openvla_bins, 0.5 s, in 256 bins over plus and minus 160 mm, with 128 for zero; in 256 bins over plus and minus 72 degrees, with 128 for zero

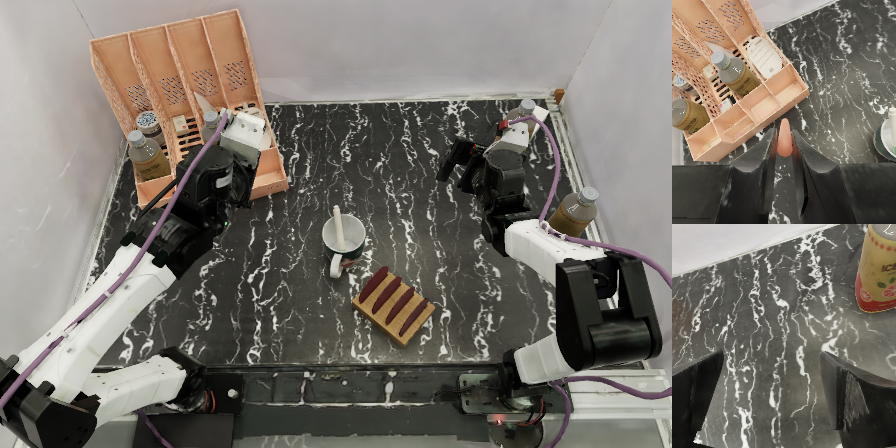R 270 -125 978, -2 -67 74, 96 20 20, 91. L -162 -95 816, 15 -61 78, 94 32 7, 12. Camera 938, -3 -51 -86

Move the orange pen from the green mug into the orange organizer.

128 128 128 128 128 128 255 16 97 160 124 123 97 0
